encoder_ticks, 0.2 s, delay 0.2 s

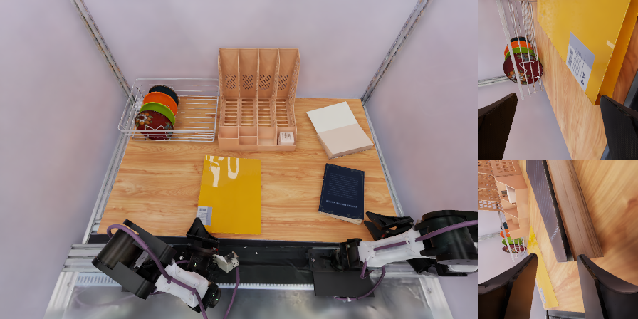R joints -94 104 38 -62 -63 -47, 129 -426 60, 90 22 -37, -34 -18 -92, 43. L joints -118 101 32 -60 -66 -44, 84 157 69, 93 -20 -32, -32 3 -95, 82. Camera -108 14 855, 51 2 -86, 1 -100 -1
984,3235,2483,1345,1328,1517,43,704,3199,2418,1365,1296,1552,82

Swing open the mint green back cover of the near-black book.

1027,3199,2478,1342,1329,1511,43,704,3199,2418,1365,1296,1552,83
